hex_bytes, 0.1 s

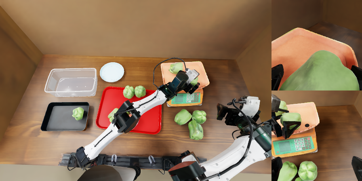R 425 563 221, 9 54 84, 99 0 -11, 95. L 340 683 452, 78 28 56, 59 0 -81, 95. Camera 845, 0 88 48, 100 0 0

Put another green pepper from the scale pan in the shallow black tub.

80080080080080080000080080080080080080000F
